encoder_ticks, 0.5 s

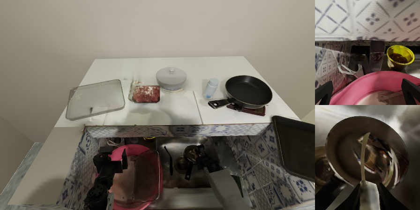R joints 3 -10 10 76 -1 -37 3, 542 -223 109, 57 3 -82, 22 -97 11, 24. L joints -30 3 4 -125 4 26 0, 453 256 415, 93 2 -35, 2 -100 0, 89. Torso joints -100. Base. Camera 159 60 1032, 69 0 -72, 0 -100 0
2083,1929,2166,2913,2042,1629,2083,24,1708,2088,2088,627,2099,2343,2046,89,-100,0,0,2048

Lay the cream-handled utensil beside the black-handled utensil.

2057,2028,2165,2881,2032,1627,2007,0,1708,2088,2088,627,2099,2343,2046,89,-100,0,0,2048
